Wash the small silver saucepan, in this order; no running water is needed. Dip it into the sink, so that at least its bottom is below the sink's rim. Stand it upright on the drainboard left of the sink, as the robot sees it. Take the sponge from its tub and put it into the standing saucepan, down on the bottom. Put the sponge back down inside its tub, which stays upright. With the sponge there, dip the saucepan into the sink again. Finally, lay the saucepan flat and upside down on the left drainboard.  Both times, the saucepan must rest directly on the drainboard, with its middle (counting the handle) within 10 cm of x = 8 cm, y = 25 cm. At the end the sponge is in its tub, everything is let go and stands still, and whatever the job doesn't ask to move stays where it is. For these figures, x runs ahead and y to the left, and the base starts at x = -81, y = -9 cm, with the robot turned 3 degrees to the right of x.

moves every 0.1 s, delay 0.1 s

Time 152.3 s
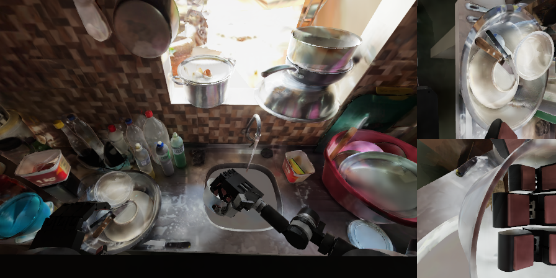C549 R502676318405470491471570566000e631653246 L414664283578531554561477424100e376610152 E500548

R467436510458512546500e452509475
R481439520458512547500e452505474
R495449529460512546500e453502474
R506462533463513544500e456499476
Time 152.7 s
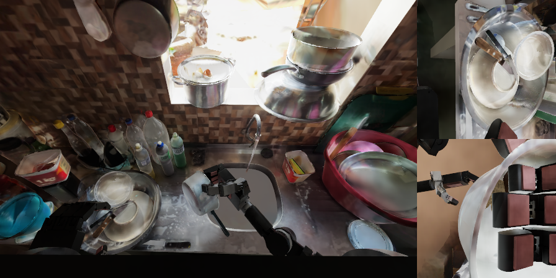C549 R493650326450424542429563530000e612656236 L414664283578531554561477424100e376610152 E500548

R513476533468513539500e461496480
R515488528474511532500e468495483
R514496520481508523500e476495487
R509499512489504514500e486497492
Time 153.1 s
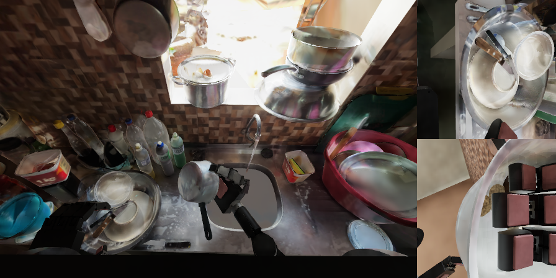C549 R500643338496435576408533524000e598655229 L414664283578531554561477424100e376610152 E500548

R503500504496501505500e495499498
hold
hold
hold
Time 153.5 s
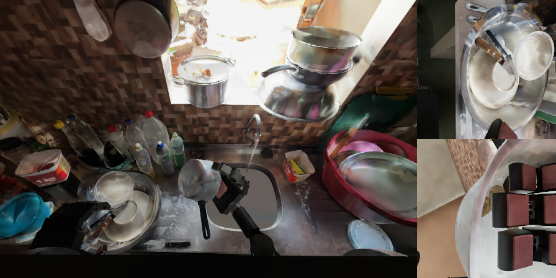C549 R501643339500438578407530523000e596654227 L414664283578531554561477424100e375610153 E500548

hold
L500500501e498501501
L500502503500500499500e498504503
L502503507499499497500e499509505
L504505512499499496500e500514508
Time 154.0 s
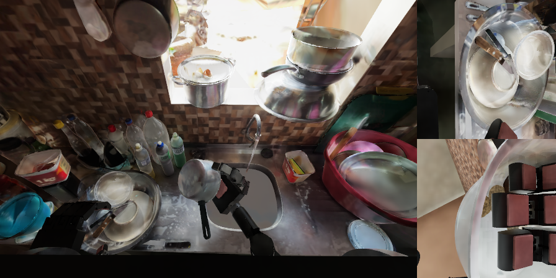C549 R501643339500438578407529523000e596654227 L414664283578531554561476425100e375612153 E500548

L507506515499499495500e500518511
L509506518498499494500e500521514
L514504521499500492500e500524516
L519503523499501491500e500526519
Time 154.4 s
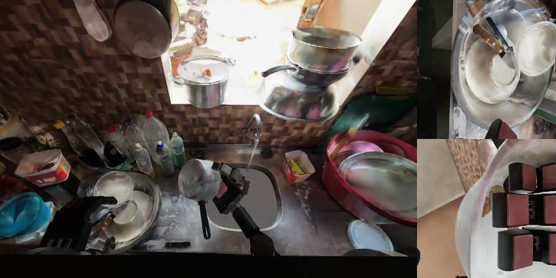C549 R501643339500438578407529523000e596654227 L419667291580524554559468426100e375621160 E500548

L524501524499503491500e500527522
L529496525500504490500e500527524
L534491525500505490500e500527526
L538486524501507490500e500527528
